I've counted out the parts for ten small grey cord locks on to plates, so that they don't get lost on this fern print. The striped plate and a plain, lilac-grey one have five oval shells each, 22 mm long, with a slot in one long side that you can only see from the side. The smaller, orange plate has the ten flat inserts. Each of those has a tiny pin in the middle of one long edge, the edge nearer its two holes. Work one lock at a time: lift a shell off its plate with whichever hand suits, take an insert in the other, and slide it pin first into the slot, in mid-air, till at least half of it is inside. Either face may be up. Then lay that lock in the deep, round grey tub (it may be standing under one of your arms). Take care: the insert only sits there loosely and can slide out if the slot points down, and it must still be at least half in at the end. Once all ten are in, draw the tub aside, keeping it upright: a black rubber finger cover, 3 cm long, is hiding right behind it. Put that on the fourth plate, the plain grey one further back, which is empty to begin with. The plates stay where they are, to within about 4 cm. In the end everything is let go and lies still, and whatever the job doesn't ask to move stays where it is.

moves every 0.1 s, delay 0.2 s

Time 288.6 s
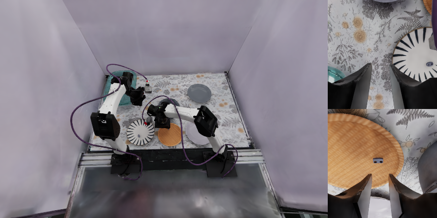C559 R501724347496600502498498600027 L459689375553584511523499403029

R495514495 L463512478497497510500
R495513495 L463516476497497510500
R495513495 L469515479496497509500
R495511495 L467515480497496509500
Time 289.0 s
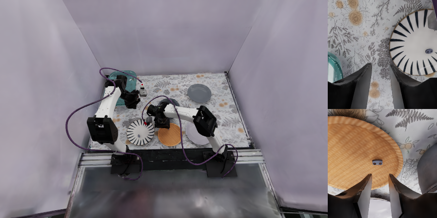C559 R500725347496600502498498600027 L449691370547587513526500403029

R496507497 L467517479498496510500
R498502500 L472518480497497509500
L470519479498496509500
L470520479499496510500
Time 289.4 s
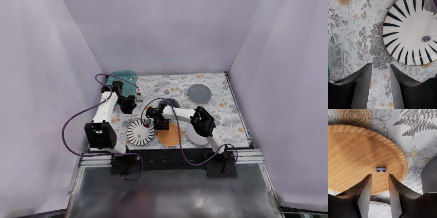C559 R499728346498600501495499600027 L440696362541590512529499404029

L474520482498496508500
L473521480498495509500
L473522480500494509500
L476521482499495508500
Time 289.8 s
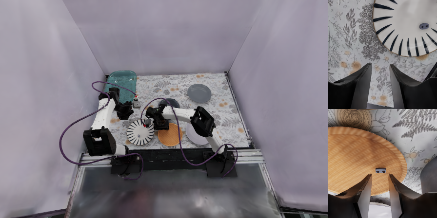C559 R498728346497600501495499600027 L434700355535593513533501406029

L477520482499494508500
L479518487499495507500
L479522484498495507500
L482517488497496506500
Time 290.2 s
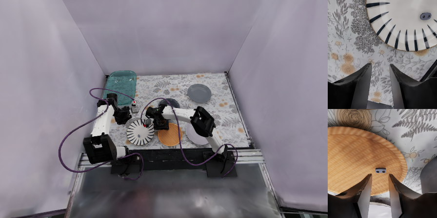C559 R498728346497600501495499600027 L430706349530594516537504407029

L485514491498496506500
L486512492498497505500
L487514490497496504500
L487512490497496504500
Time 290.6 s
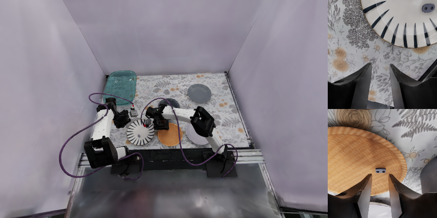C559 R498728346497600501496499600027 L427710345526595517540505408029

L488511492497497504500
L488511492497497504500
L489510492496497504500
L489510492496497504500
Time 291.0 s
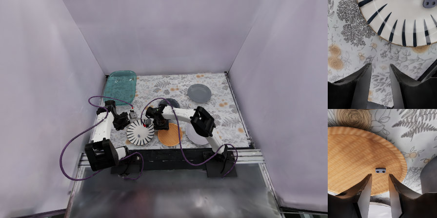C559 R498728346497600501496499600027 L425713343525595518542506410029

L490508493496498503500
L491506494497498503500
L492505496497498503500
L493505496497499503500
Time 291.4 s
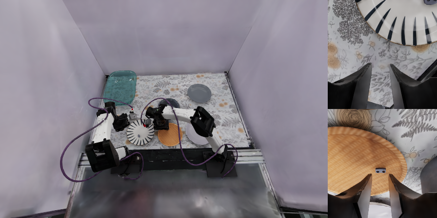C559 R498728346497600501496499600027 L424714341524596518543506410029

L493505496496499502500
L494505495496499502500
L495505496496499502500
L497504496496499501500
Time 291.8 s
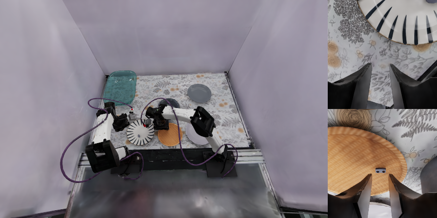C559 R498728346497600501496499600027 L423714341523596518544507410029

L498503497497499500500
L500502497
L500500498
L501500498
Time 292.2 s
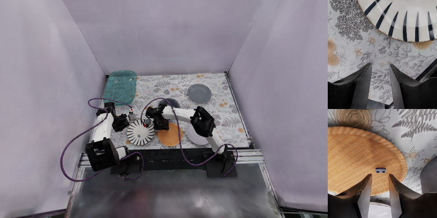C559 R498728346497600501496499600027 L422715341521596516544505410029

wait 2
R500502501500502499500
R499504503500504499500
R500507503499504499500
R499510502499502498500
R499511502499501498500
